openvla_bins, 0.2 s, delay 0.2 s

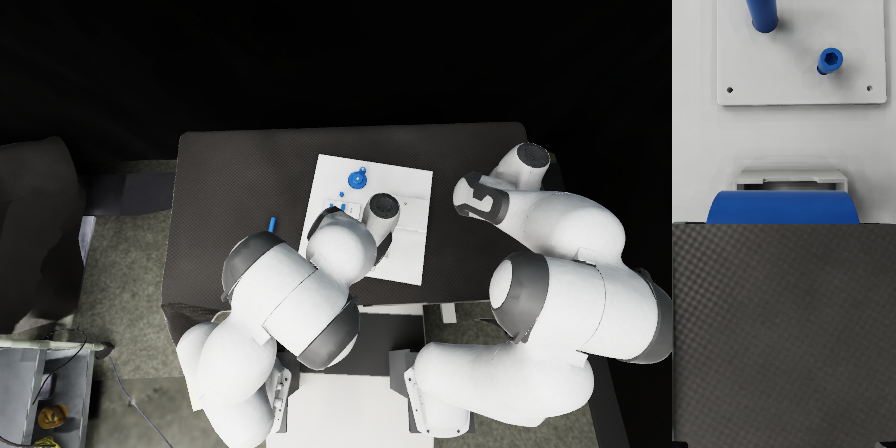R 418 -54 1088, 1 33 95, 98 16 -6, 76. L 107 52 1150, -1 33 94, 19 -92 33, 57. Camera 1173, 0 -32 -95

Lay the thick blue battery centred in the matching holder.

128 128 128 128 128 128 253 128 128 128 128 128 128 52
